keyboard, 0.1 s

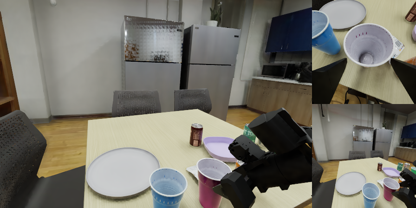R 192 291 327, -45 71 54, 77 0 64, 86. Camera 393, 1 26 96, 100 -3 0

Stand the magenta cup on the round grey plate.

> a1 f3 w2
